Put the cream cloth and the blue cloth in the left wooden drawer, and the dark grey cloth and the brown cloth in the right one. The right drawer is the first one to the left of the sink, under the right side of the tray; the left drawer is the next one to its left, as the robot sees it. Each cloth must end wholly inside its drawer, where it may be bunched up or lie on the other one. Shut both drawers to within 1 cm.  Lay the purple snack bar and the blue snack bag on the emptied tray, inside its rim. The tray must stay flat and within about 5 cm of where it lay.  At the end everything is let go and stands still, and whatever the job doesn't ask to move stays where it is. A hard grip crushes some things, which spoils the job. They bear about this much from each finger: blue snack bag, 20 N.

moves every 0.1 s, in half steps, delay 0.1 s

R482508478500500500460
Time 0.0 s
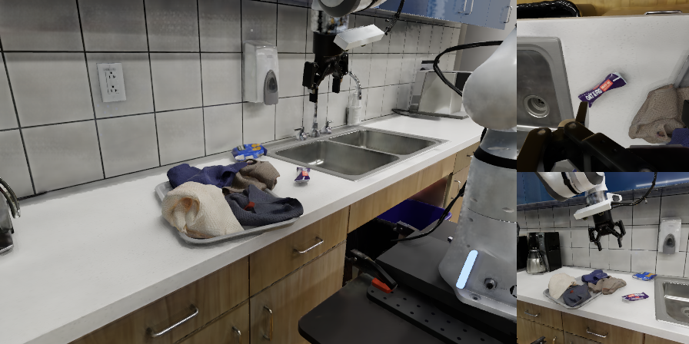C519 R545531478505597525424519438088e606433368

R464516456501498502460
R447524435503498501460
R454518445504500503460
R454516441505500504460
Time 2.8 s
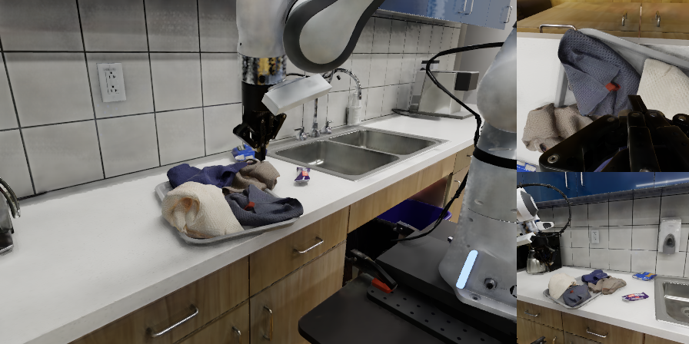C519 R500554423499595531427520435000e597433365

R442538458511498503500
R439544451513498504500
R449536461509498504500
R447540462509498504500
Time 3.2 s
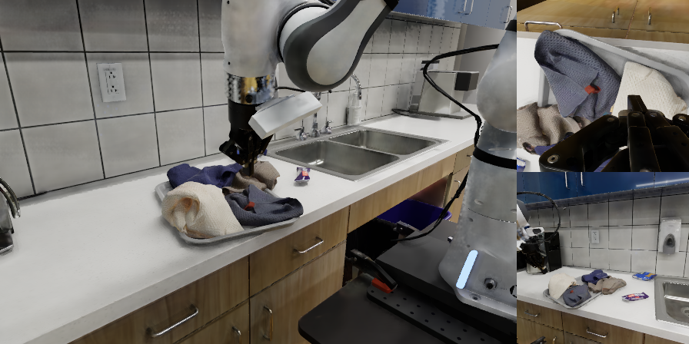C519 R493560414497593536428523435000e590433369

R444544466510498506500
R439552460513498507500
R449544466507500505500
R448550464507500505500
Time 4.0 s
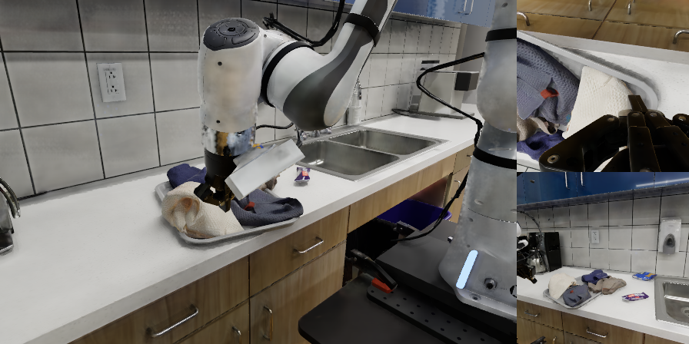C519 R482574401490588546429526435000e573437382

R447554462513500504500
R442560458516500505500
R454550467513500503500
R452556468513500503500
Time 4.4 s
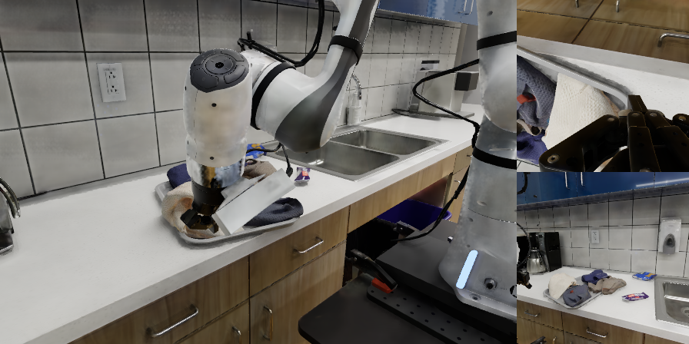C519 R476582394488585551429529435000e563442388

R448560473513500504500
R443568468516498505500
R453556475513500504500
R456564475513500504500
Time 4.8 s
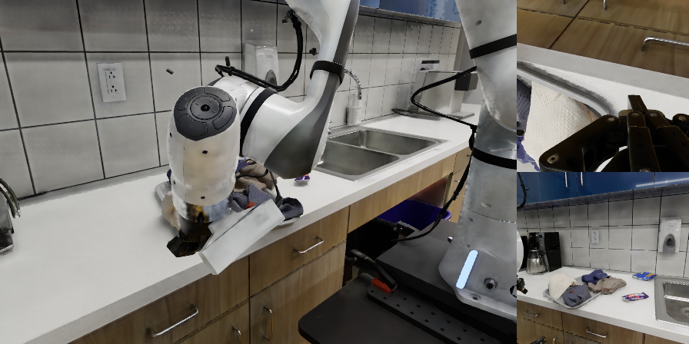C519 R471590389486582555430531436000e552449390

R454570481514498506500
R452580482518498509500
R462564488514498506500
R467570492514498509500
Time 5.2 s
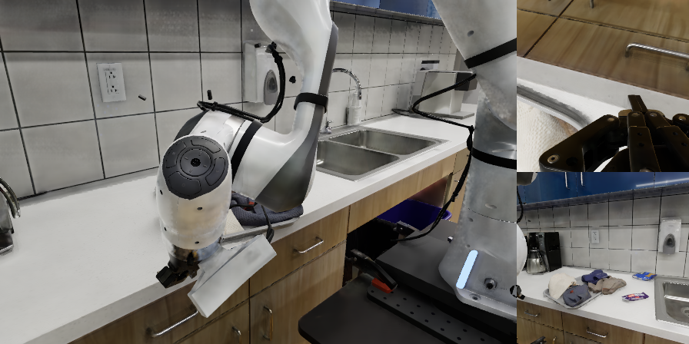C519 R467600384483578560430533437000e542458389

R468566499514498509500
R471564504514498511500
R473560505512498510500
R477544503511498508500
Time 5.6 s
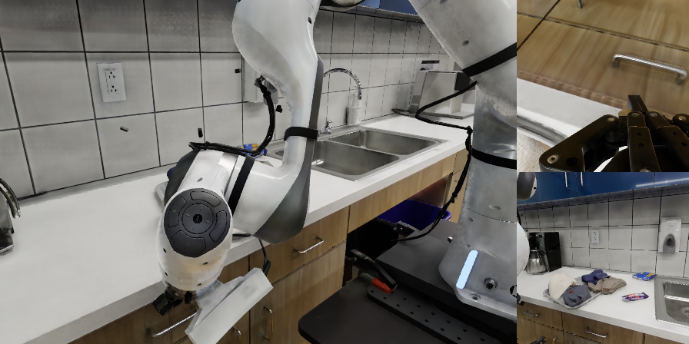C519 R464609383480575563430534437000e535465388

R478536505510498506500
R480528506508498507500
R481522507508498507500
R484520508507498505500
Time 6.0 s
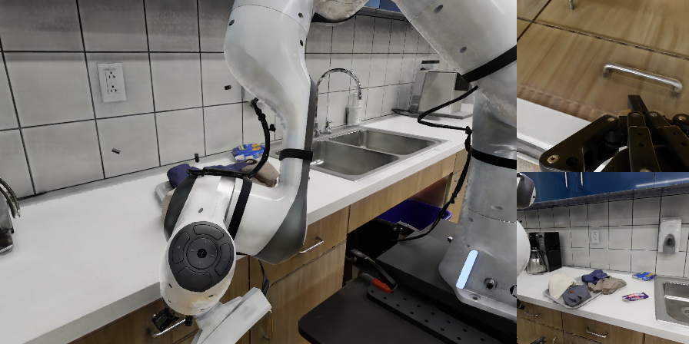C519 R463616383477572565430534437000e531471386

R486520507507498505500
R486518507507498505500
R486518507507500505500
R486516507507500505500
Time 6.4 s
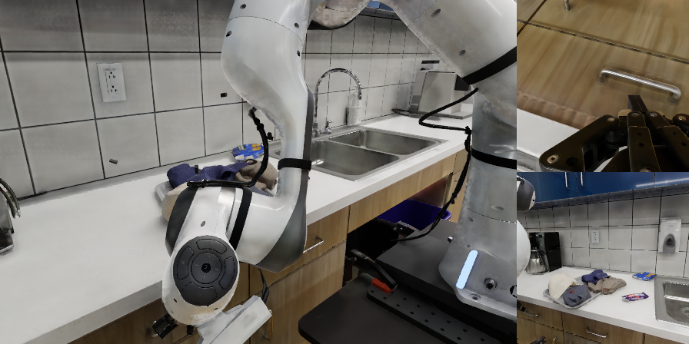C519 R463619383476571566430534437000e529474386

R487510505507500505500
R487504505506498504500
R488500506506498504500
R488498506505500504500
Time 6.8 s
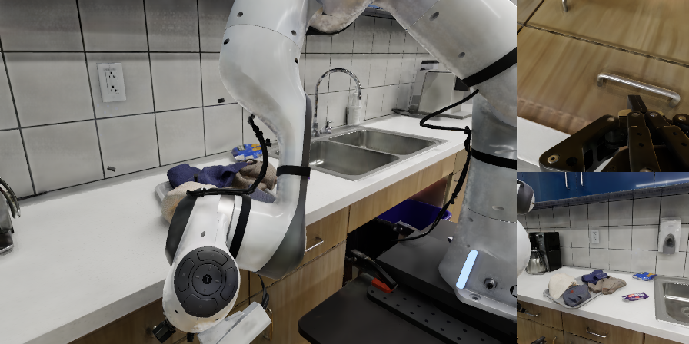C519 R462621383475571566430534437000e528476385

R488498508
R491498505
R495500503
hold
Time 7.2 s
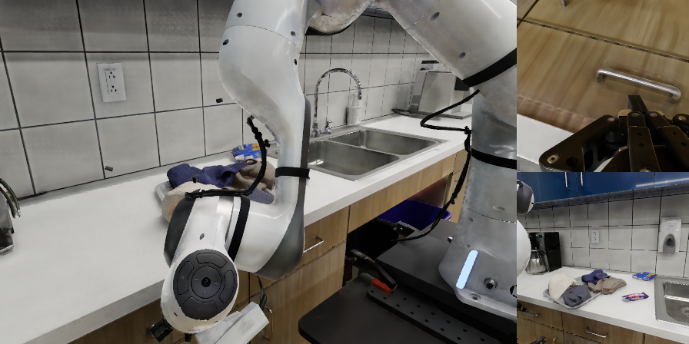C519 R461620384474569567429534438000e528476385

hold
hold
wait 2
R488508515
R478518532
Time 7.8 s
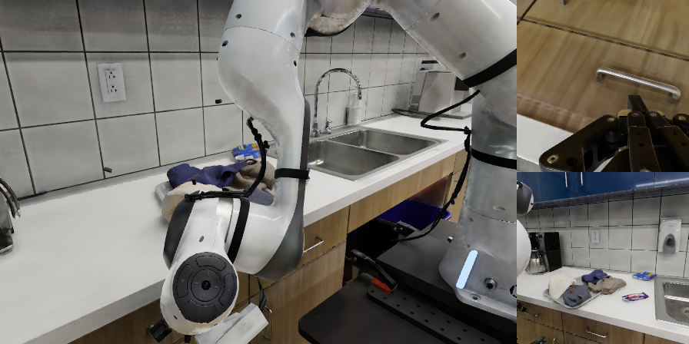C519 R461620384474569568429534438000e528477384

R469528541
R467536542
R472538533
R477538521495498496500
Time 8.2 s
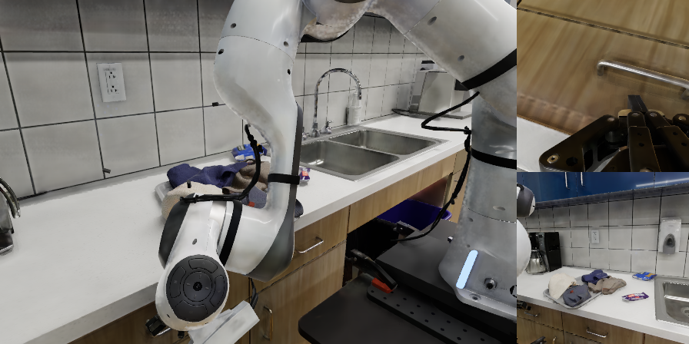C519 R457623390473566570428534440000e526479385

R483536511495496494500
R488532504493496495500
R491530500493496495500
R491530500495496494500
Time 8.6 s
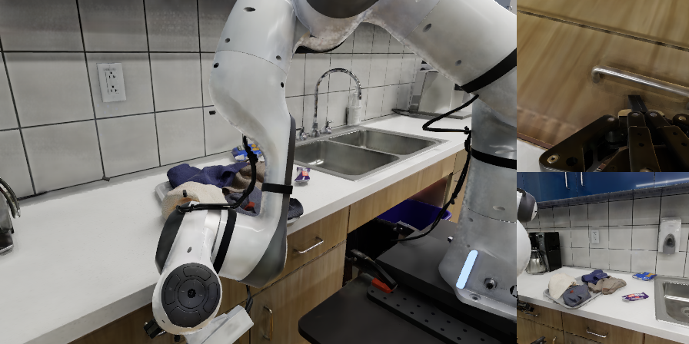C519 R455627393474567570428534440000e525483386

R491528500495496496500
R491530500495496496500
R499524494492498493500
R507518483489500492500
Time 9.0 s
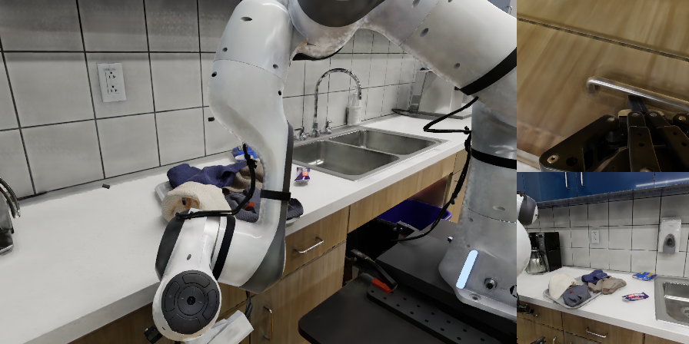C519 R455630392474567569428534440000e524486386

R518514470483502489500
R530516458475504486500
R549516434462506483500
R570518412451508480500
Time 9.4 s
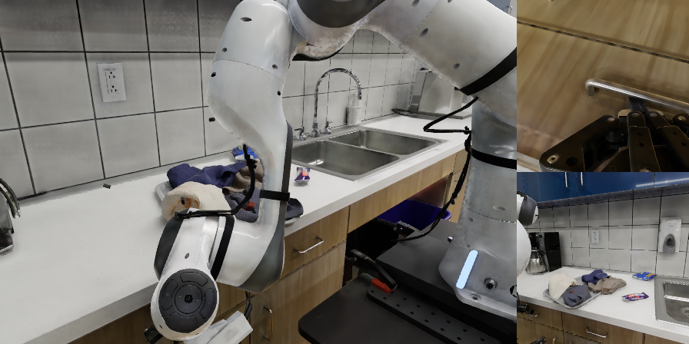C519 R456630392476569568427533440000e524485387

R568516418457506482500
R579516408457504482500
R586516400460504483500
R580514407464502483500
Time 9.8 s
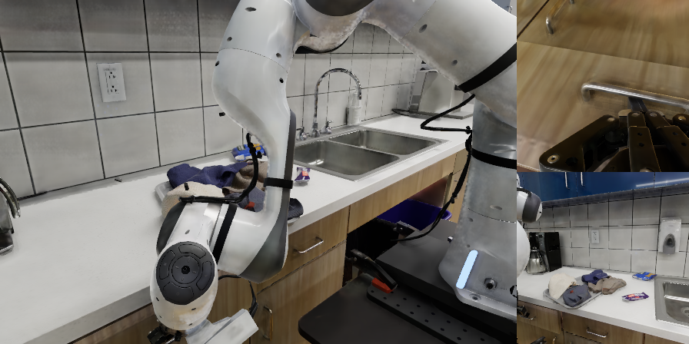C519 R461631385481579558426527439000e526482390

R587514402468502485500
R591512397470500486500
R586512404471502488500
R590512400472504490500
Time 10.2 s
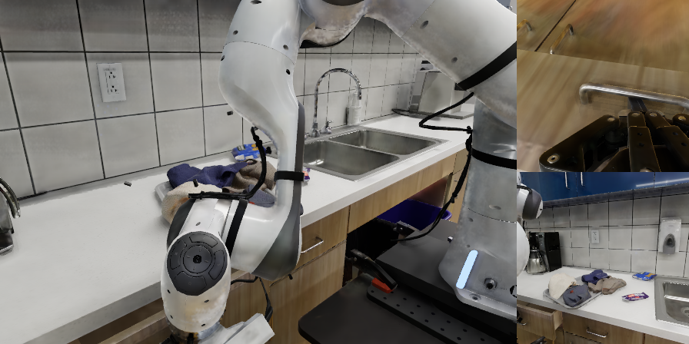C519 R468631376485584551427525437000e527480391

R593512396472504490500
R587510406474504489500
R588510403474504489500
R588510403474504489500
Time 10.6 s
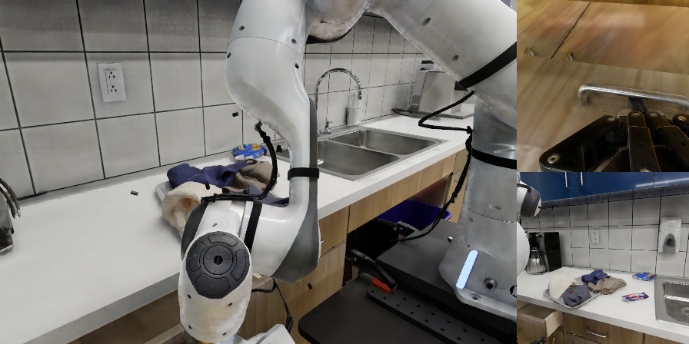C519 R476631367487588546426522436000e528478390

R580510411475504490500
R575510419478504491500
R567508429480504492500
R563508434480504492500
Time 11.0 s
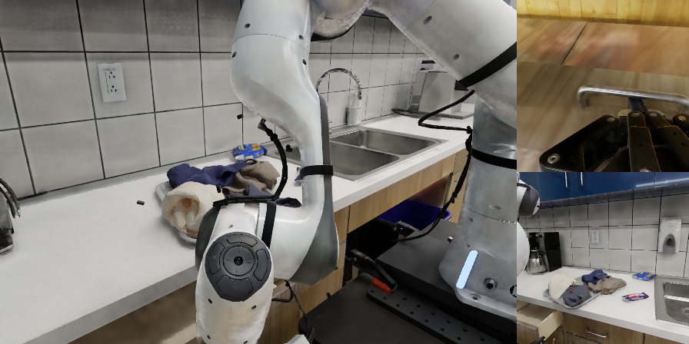C519 R483632359488590541426520436000e528476389

R553508446482502491500
R544508455485502492500
R534484469486502491500
R526460480486502491500
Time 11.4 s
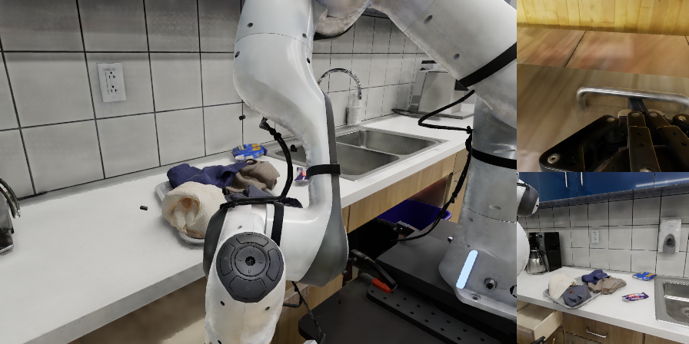C519 R486632355489591539426519435000e529476389

R526436480483502489500
R526412480483500489500
R524422485486498491500
R521440494493498495500
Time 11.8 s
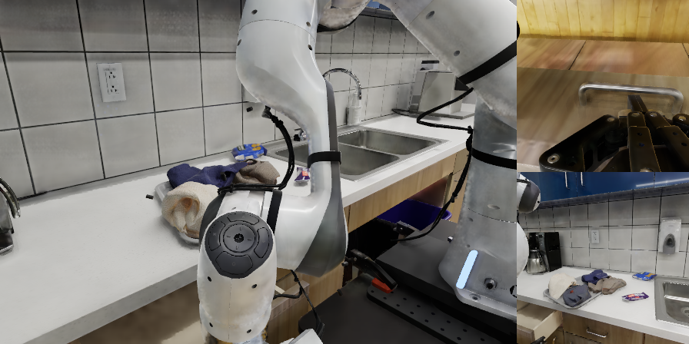C519 R487627353493594535425518436000e531472390

R521462498495498496500
R521476498495498496500
R519480497493498495500
R516482496494498496500
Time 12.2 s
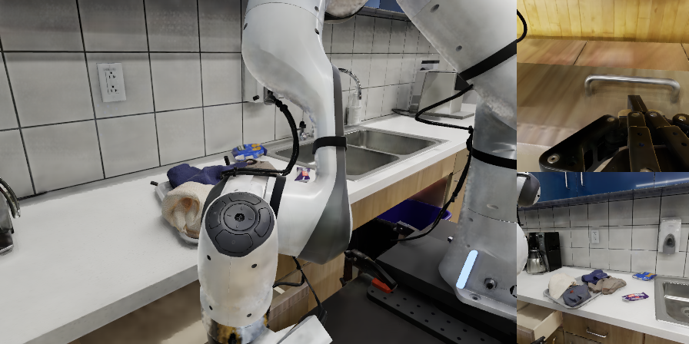C519 R488623353493594534425518436000e534468391

R511482499496498497500
R507484501
R504490500
R501496497
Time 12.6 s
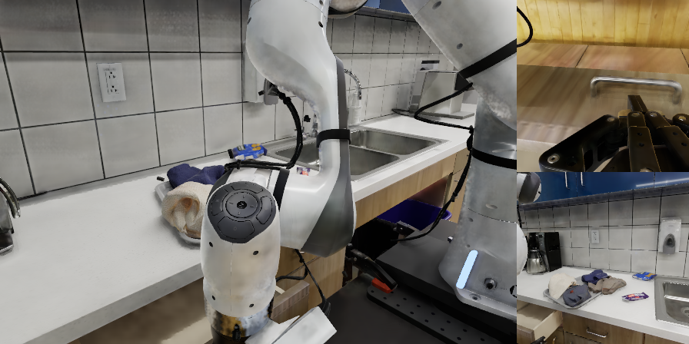C519 R489621353494595532426518435000e535467391

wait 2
R497504499
R497504499
R497504499
R497504499
R497504499
R497504499
R497504499
R497504499
R497504499
R497504499
R497504499
R499504498
hold
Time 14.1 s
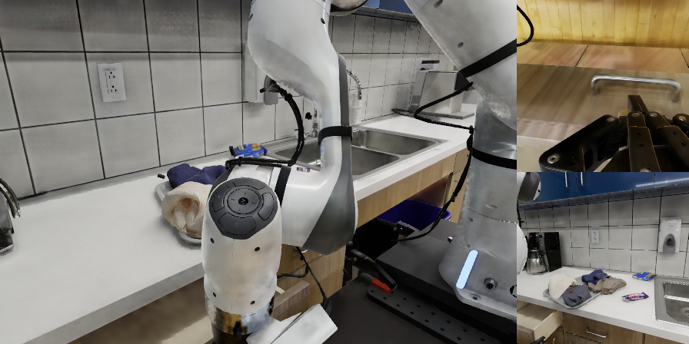C519 R489620353494595532426517435000e536466391

hold
hold
hold
hold
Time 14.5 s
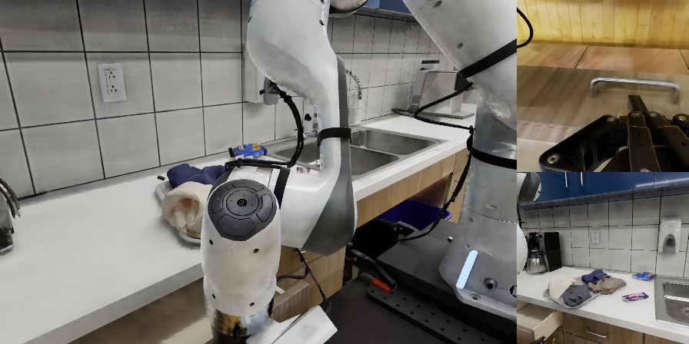C519 R489621352495595532426517435000e535466391

hold
R501458506496500497540
R501418511491500496540
R500378518487500496540
R504352529487500497540
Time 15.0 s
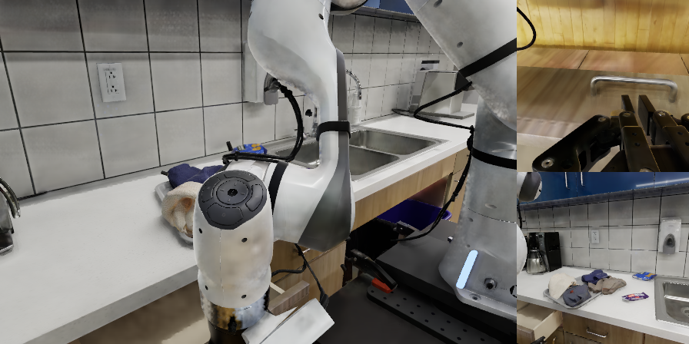C519 R489617352498596529426518435017e538464392

R513346547491500500540
R520350561495500503540
R522362578499502507540
R522374592504504512539
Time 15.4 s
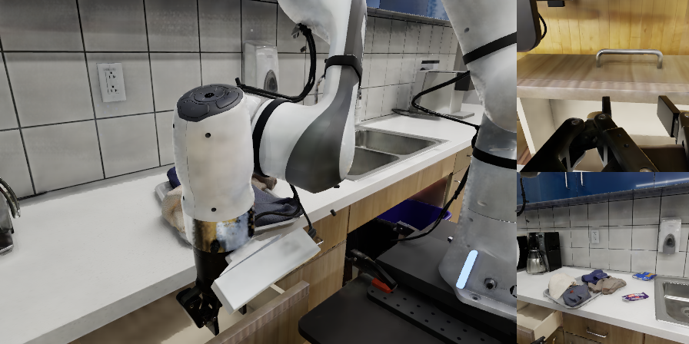C519 R486596355500598520425513435054e553450394

R523386605507506514530
R522396612510508515521
R521404620514508515512
R519408625517508516500
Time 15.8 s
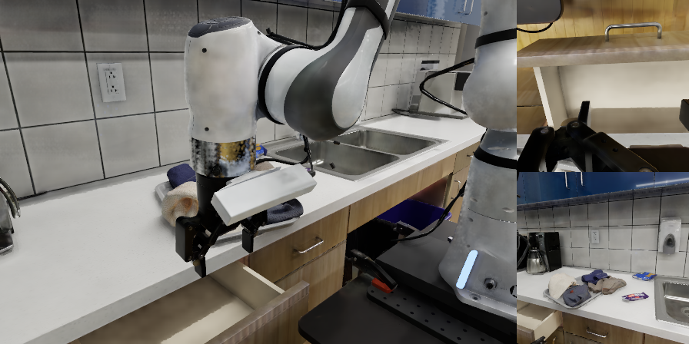C519 R485580366496599514422506438087e571438385

R516410631522508516500
R513406635523510518500
R510416630520510517500
R508430617514510515500
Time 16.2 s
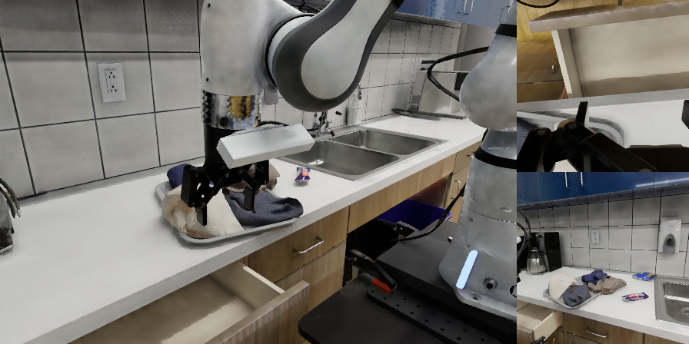C519 R484567382491598517418503442088e585434366

R511450600511508512500
R511468596507508510500
R508480595505508509500
R506486591505508509500
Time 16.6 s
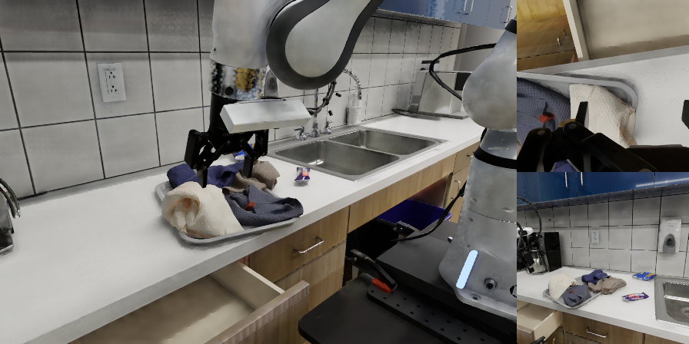C519 R483558397485596522416499446088e590434361

R505498597504508507500
R504508595504508507500
R502516591503508505500
R503518566502506504500
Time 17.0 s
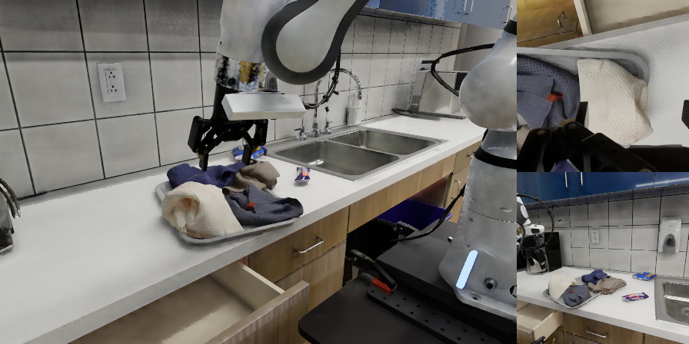C519 R482556410481595523414495449088e589434363

R501520555
R498518548501502502500
R497516547504502503500
R497514542
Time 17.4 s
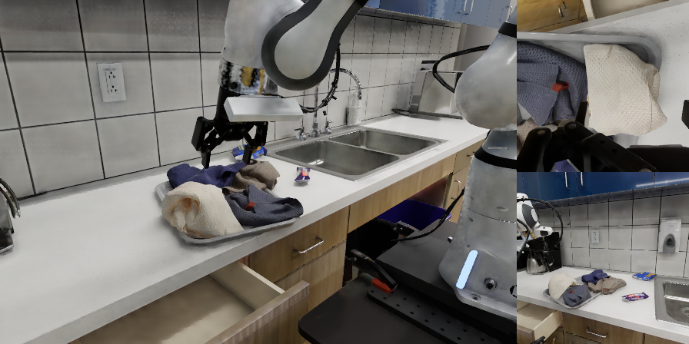C519 R482558418479595524413493451088e587434368

R496514536501504502500
R497512529501506502500
R496512527501506502500
R497512524501506502500
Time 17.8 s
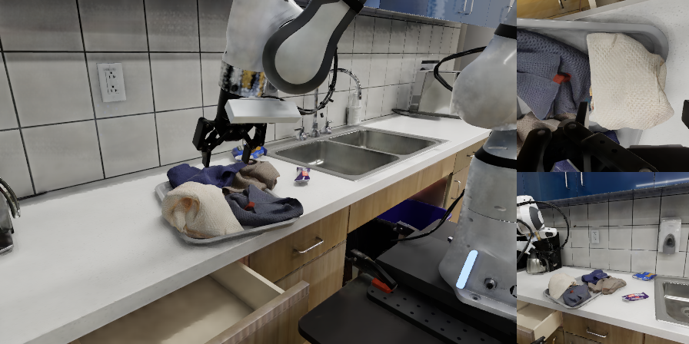C519 R481559423478594524413492451088e585434372

R498512523501506502500
R499510521501506502500
R498508514
R500506509
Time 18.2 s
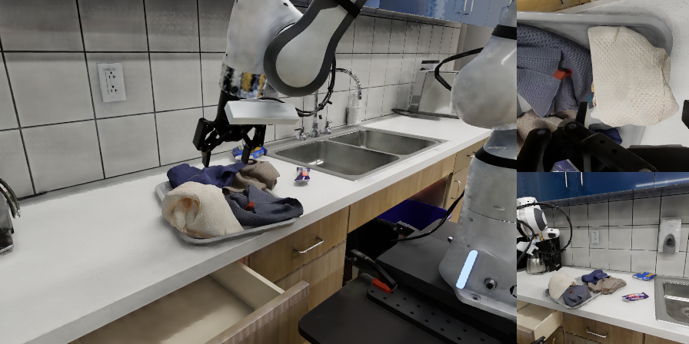C519 R481560426477594525413492451088e584434375

R500504504
R502504504
R502504504
R502504504
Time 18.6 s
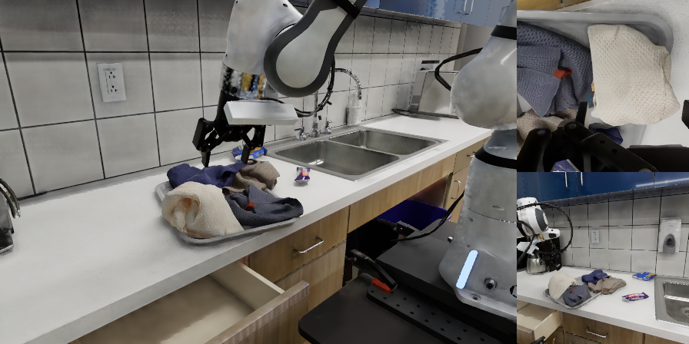C519 R481560426477594525413491452088e584434375

R501504502
hold
hold
hold
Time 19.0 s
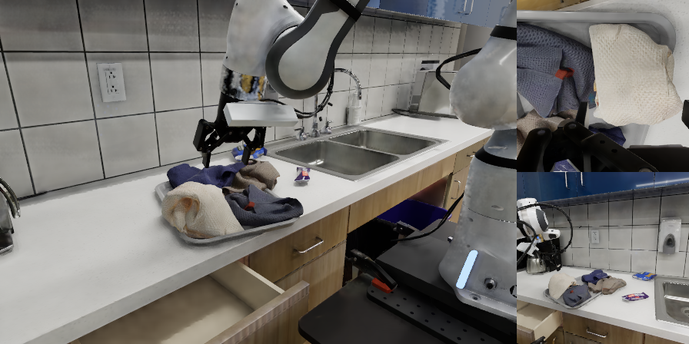C519 R481561427477594525412492453088e583434376

hold
hold
R488524508
R477548516
R466574522
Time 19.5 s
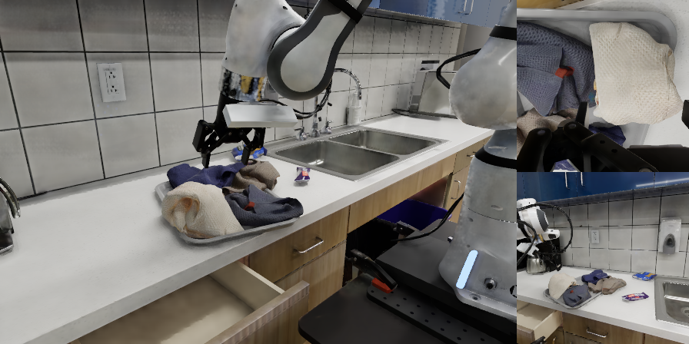C519 R481562427478594527412493453088e582434379

R458592524492500502500
R463576515489500501500
R465578516488500499500
R467576515493500499500
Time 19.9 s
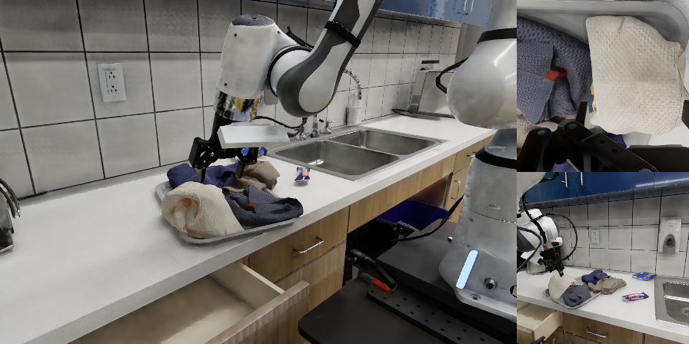C519 R477571431477593527412492452088e578438396

R475558508
R480558508
R484552508
R488542508
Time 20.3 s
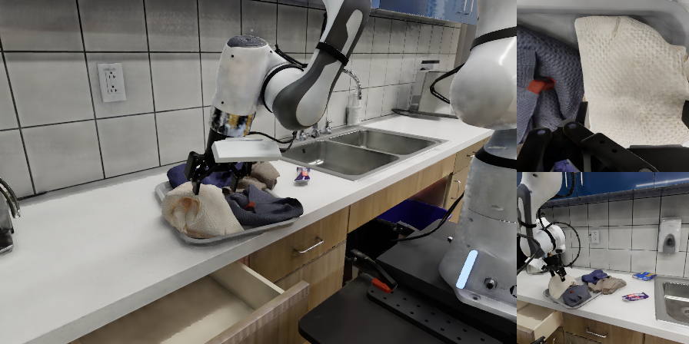C519 R473579432476594524413490453088e573443407

R491540509
R494538510
R494536510504500494500
R496528506504500494500
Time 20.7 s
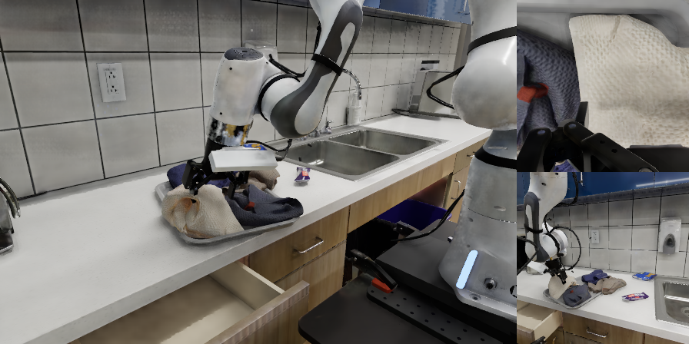C519 R472585434475594524413489453088e570447411

R498526505504500494500
R499524507
R500526509504500495500
R500528509504500495500
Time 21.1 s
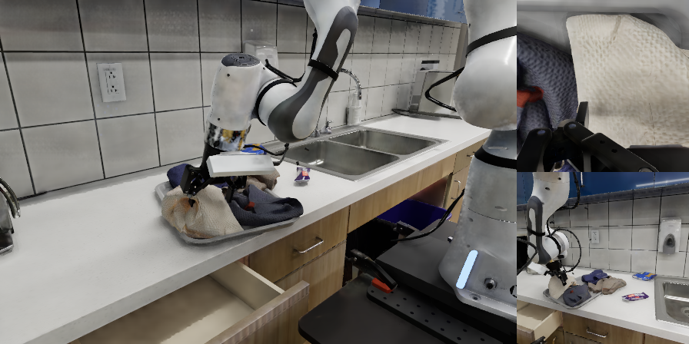C519 R471587434476594524413489453088e568448413

R504532507502500495500
R506530504502500495500
R508530503501500493500
R510528502501500493500
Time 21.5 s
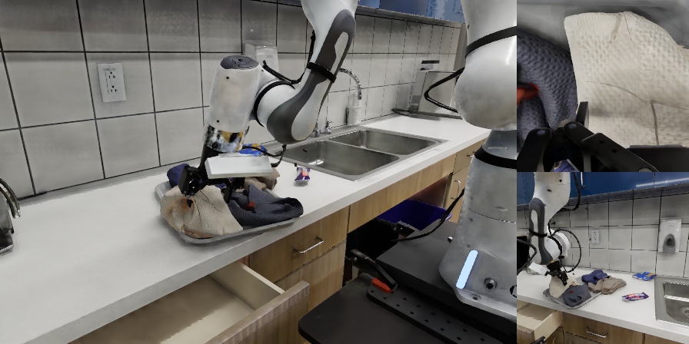C519 R469588435475594525413489453089e567449414

R512528501501500493500
R513528500501500493500
R513526500501500493500
R513526500501500493500
R513526500501500493500
R513526500501500493460
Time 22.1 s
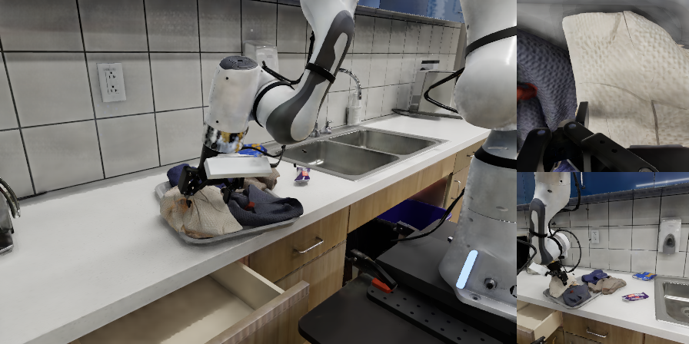C519 R469588435475594525413489453089e567450414

R513526500501500493460
R516528501501500493460
R523532502502502490460
R529534503502502490460
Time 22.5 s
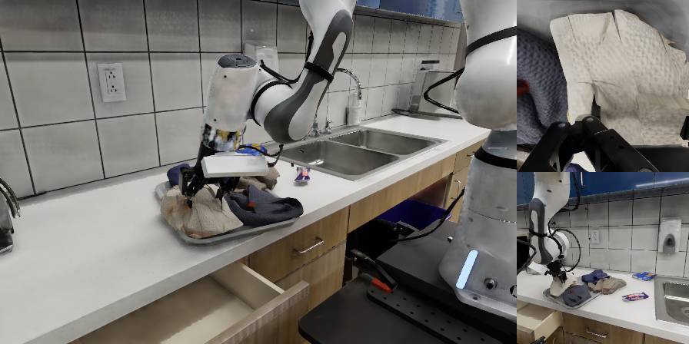C519 R467587435473593525413488452061e567450414

R530536502502500490460
R533538503501500488460
R533538503501500488463
R536540504501502488468
